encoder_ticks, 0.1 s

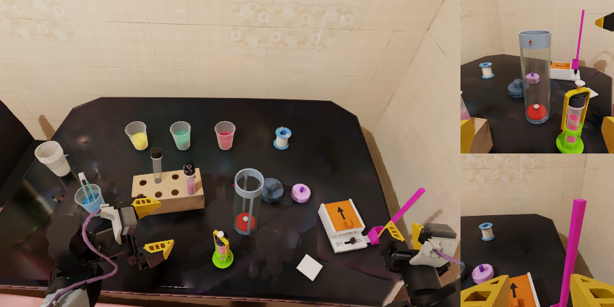R joints -60 36 17 11 -58 -7, 230 -370 226, 100 -4 -7, -4 -100 1, 41. L joints 14 51 9 37 75 4, 224 139 192, 47 -88 -2, -88 -47 0, 93. Camera -61 -31 788, 64 4 -77, 7 -100 0
1363,2460,2246,2174,1393,1970,41,2203,2623,2153,2472,2907,2093,93

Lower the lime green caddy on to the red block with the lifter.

1321,2642,2219,2602,1339,2128,40,2203,2623,2153,2472,2907,2093,93
